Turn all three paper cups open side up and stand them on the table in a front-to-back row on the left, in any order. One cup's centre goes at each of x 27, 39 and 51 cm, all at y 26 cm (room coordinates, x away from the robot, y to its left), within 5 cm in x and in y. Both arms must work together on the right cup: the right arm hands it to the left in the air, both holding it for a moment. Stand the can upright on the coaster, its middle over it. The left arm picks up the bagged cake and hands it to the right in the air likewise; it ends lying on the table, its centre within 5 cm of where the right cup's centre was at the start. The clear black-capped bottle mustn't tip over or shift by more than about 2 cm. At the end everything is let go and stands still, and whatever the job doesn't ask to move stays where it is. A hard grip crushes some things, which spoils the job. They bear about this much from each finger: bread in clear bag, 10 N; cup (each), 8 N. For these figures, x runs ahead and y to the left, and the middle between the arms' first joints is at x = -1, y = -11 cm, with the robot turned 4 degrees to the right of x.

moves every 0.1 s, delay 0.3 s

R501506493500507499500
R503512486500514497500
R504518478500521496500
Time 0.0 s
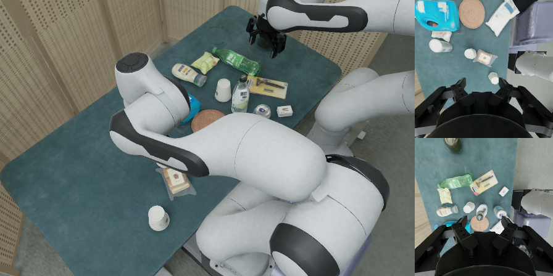C559 R548706462497600501572503431085e635624376 L463710366501600498573498431085e548624287

R506523472500524495500
R508525469500526495500
R510524469500527495500
R511523469501527495500
R511523470501527495500
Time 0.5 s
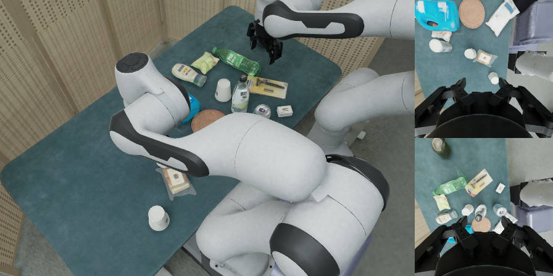C559 R548711456503600502556500417085e634625374 L463710366501600498573498431085e548624287

R511524470501527496500
R510525471500527496500
R509527473500527496500
R508528476500528495500
R507529478501528495500
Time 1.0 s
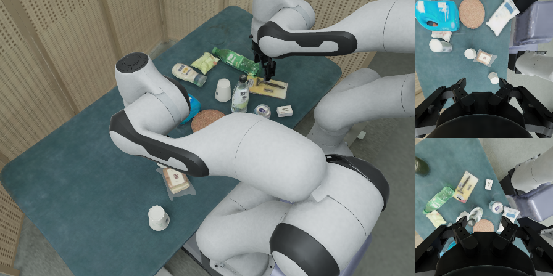C559 R550719446510600500525498403085e632626370 L463710366501600498573498431085e548624287

R504531480501527495500
R502533482500527495500
R500535484500527495500
R499537486499527495500
R499538487499527495500
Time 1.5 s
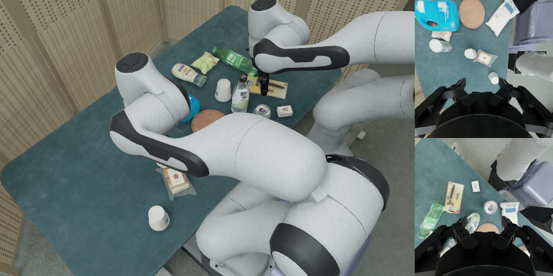C559 R552728438515599498492499400085e628626367 L463710366501600498573498431085e548624287

R500538489498520496500
R501535491498513497500
R502530492498507498500
R502526493498505499500
R501519494498504499500
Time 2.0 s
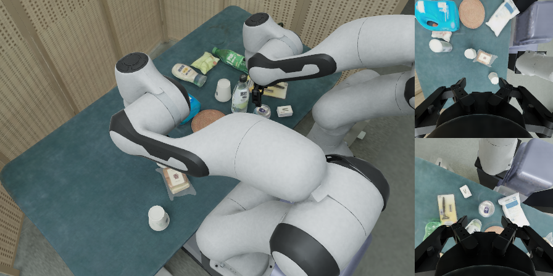C559 R552739434519598494466501406085e622624369 L463710366501600498573498431085e548624287

R502516495498503499500
R502515495498503500500
R502516495
R502517495
R503518495e488497504
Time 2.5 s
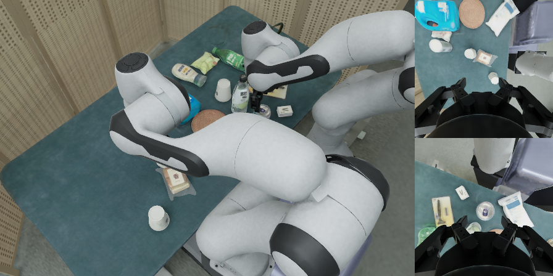C559 R552744433519598493464500407085e619622372 L463710366501600498573498431085e548624287

R502516495e488497503
R502513496
R502510497
R501508497
R501507497
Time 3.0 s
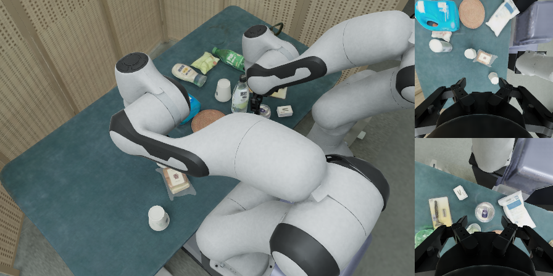C559 R553748432519598493462501407085e617622373 L463710366501600498573498431085e548624287

R501506497
R501505498
R500503499
hold
hold
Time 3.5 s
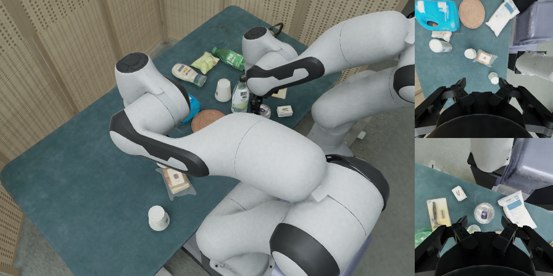C559 R553749432519598491461500408085e616621373 L463710366501600498573498431085e548624287

hold
hold
hold
hold
hold
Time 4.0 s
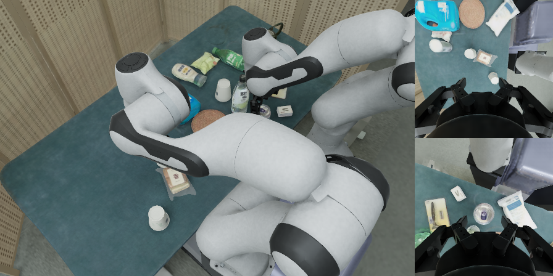C559 R553750432519598491461499408085e615621374 L463710366501600498573498431085e548624287

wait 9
R502508500
R505517499
R507528498
R511538496
R511538494
R509534493498500498500
R506524494498500498460
R503516495498500498460
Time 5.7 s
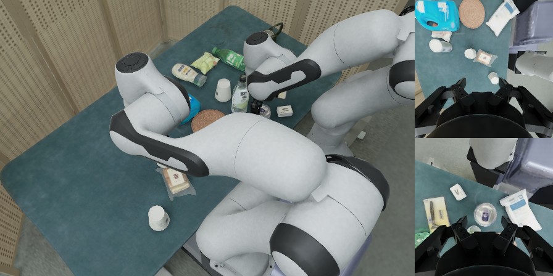C559 R554756432518598493462501408085e612620376 L463710366501600498573498431085e548624287

R502510496499500499460
R501507497499500499460
R502504497499501499460
R502504497499501499460
R502494497499501499460
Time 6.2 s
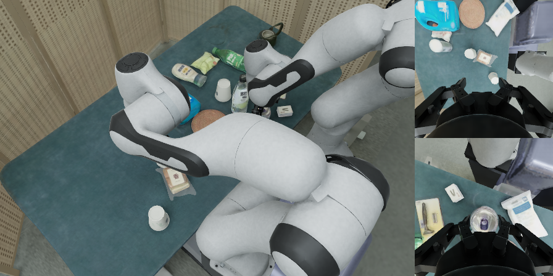C559 R555761431519598492462500407063e608618381 L463710366501600498573498431085e548624287

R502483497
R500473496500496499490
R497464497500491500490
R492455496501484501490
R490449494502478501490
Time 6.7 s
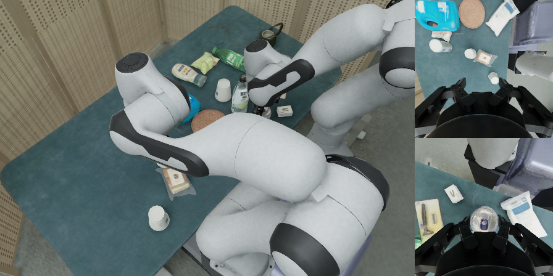C559 R556760431520597490462499407063e610619379 L463710366501600498573498431085e548624287

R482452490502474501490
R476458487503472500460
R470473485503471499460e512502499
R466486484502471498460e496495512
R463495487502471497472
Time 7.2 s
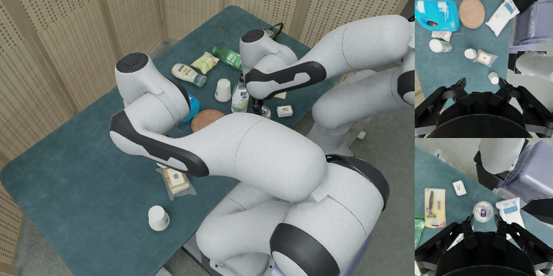C559 R549745428519598495487498401043e618622371 L463710366501600498573498431085e548624287

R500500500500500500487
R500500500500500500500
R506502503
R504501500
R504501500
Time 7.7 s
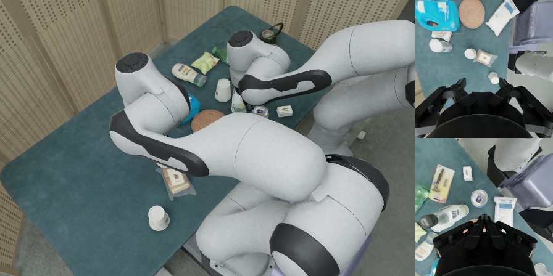C559 R540740425518598501509500400001e620623370 L463710366501600498573498431085e548624287

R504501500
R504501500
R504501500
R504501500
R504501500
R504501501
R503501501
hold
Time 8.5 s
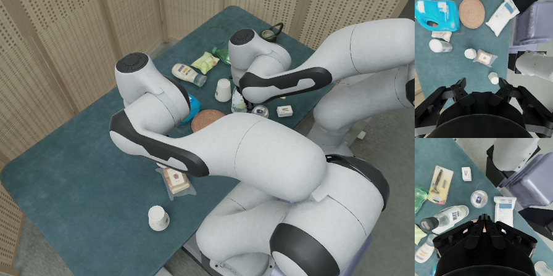C559 R540740425517598501509499400001e621623371 L463710366501600498573498431085e548624287

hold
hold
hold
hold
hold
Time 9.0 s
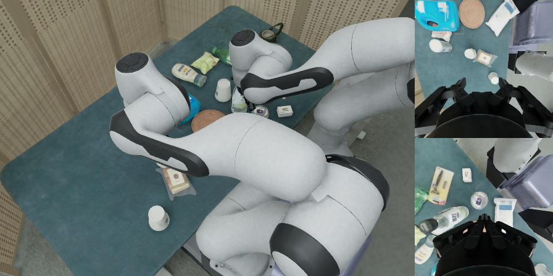C559 R541740425518598501509500400001e621623371 L463710366501600498573498431085e548624287

hold
R505503503500507499540
R510505505500515499540
R515508508500521498540
R518509511499523498540
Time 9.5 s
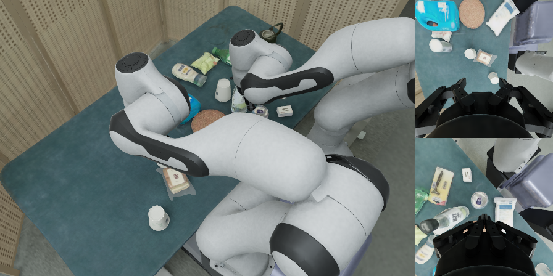C559 R541740425518598502507500400001e621623371 L463710366501600498573498431085e548624287

R519509512499525499540
R519508511498526499540
R516509508498523500532
R512510506497519500519
R509509504497515501506
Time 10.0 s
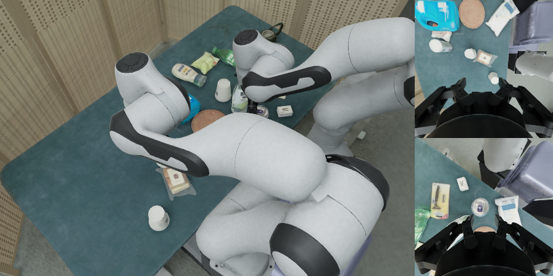C559 R547743428521598499480503402066e620623370 L463710366501600498573498431085e548624287

R504510502497510501500
R501510501497507502500
R499511500497504502500
R499512499497503502500
R498513499497503501500
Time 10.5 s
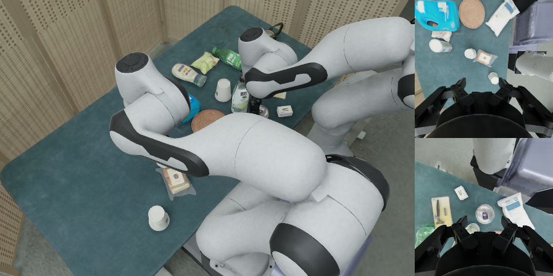C559 R552746431522597496465504407085e618623370 L463710366501600498573498431085e548624287

R497511498496503501500
R496509497496502501500
R495507497496502501500e485497504
R495506497496502501500
R495506497496502501500
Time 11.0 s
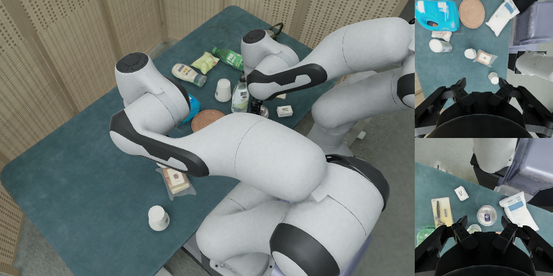C559 R553748432521598496464504407085e617623370 L463710366501600498573498431085e548624287

R495505497496501501500
R495504498496500500500
R496503498497499500500
R495501499
R495499499
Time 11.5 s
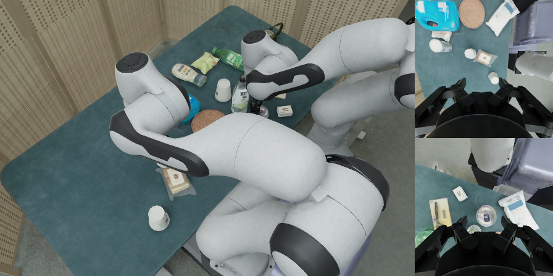C559 R553750431520598495461503408085e615622370 L463710366501600498573498431085e548624287

R497498499
R499498500
hold
hold
R502499500
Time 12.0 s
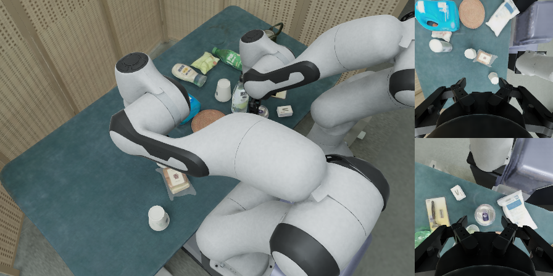C559 R552750431520598493462501407085e613622372 L463710366501600498573498431085e548624287

R502499500
R502499500
R502499500
R502499500
R502499500
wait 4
R503508500
R504517500
R507528499
R508537498
R507538496
R504535495
R500525495498502500460
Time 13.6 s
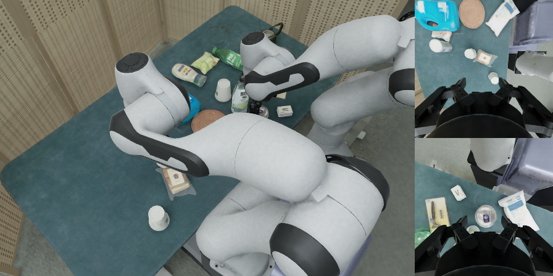C559 R553754431520598494463502407085e612621373 L463710366501600498573498431085e548624287

R498517496498502501460
R497511497499502501460
R496508498500502501460
R498504498500502501460e495499503
R497504498500501501460
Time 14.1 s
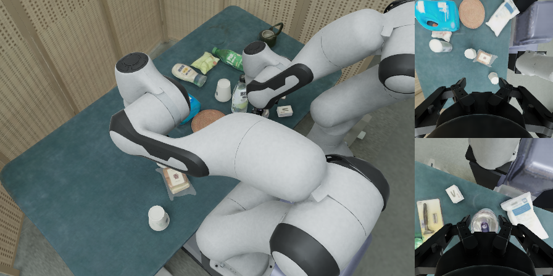C559 R555761430521598493463501407063e607619378 L463710366501600498573498431085e548624287

R497494498500501501460
R497483498
R495474497500496501490
R492465498501491501490
R487456497502484502490
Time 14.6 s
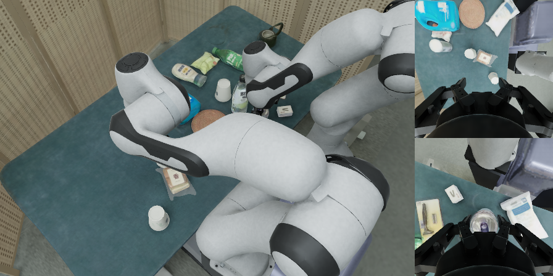C559 R556761430521597492462500407063e608620377 L463710366501600498573498431085e548624287

R484451496502478503490
R477453493503474502490
R472458491503472502490
R465471489503471501490
R460482488502471500490
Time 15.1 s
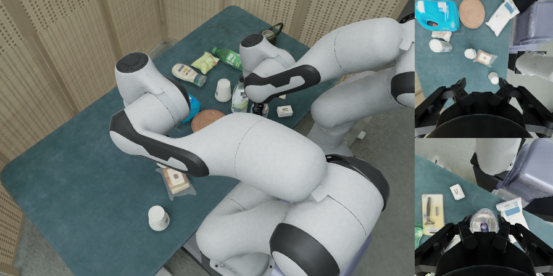C559 R552749428522597493480498402063e615622370 L463710366501600498573498431085e548624287

R456491491502471499490
R452498493501471498490
R447502500500471498490
R444504505498471499490
R443505511497471499490
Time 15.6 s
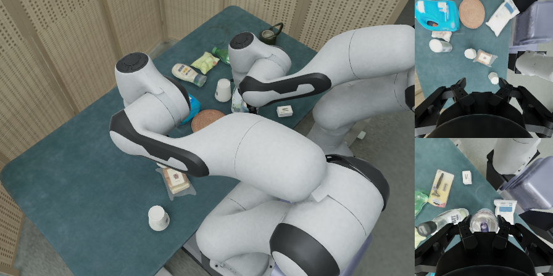C559 R540740424521598505516502401063e618623370 L463710366501600498573498431085e548624287

R444505516497472499490
R444505519498472499490
R444505520498472499490
R445509518498472500490 L501501504502494494500
R446513516498472500490 L501502508504489488500
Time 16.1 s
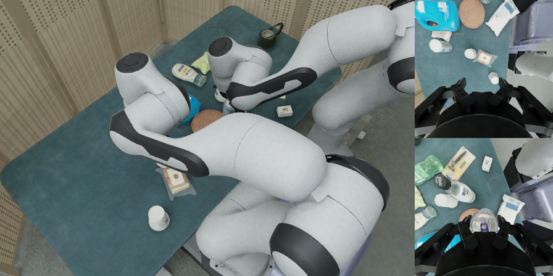C559 R523740428519597513550501414063e607619381 L463710366501600498573498431085e548624287

R457526512498472500490 L502503512506484483500
R466537507498472500490 L501504513506481479500
R477543502497473500490 L500505514505480477500
R484544499497475500490 L499505515505480477500
R488535497497482501490 L499504515505480477500
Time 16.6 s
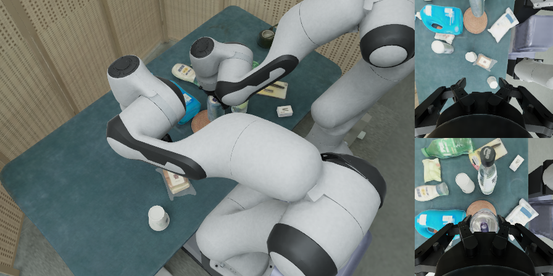C559 R509745434515597519577501437063e595617396 L464710369511599506580494440085e545623288

R490527497498489502490 L500504515505480477500
R491519498499494502490 L500503515505480476500
R492514499500496502490 L501502515505480477500
R492512499500498502490 L500502515505480477500
R491512499 L500502514506480477500
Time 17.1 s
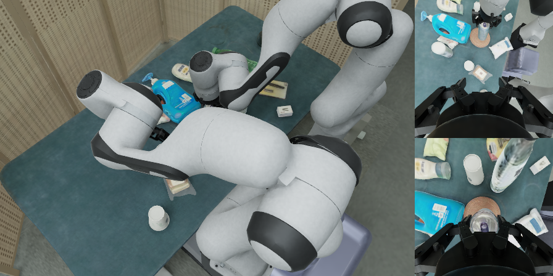C559 R507757434513597519589497454063e587619408 L465712374533592520588477459085e537619293

R491510499500501503490 L500502514506480477500
R491508499500501503490 L500502514506480477500
R491508499500501503522 L500502514506480477500
R491508499500501503522 L500502514506481477500
R491508499500501503522 L501503513506481477500
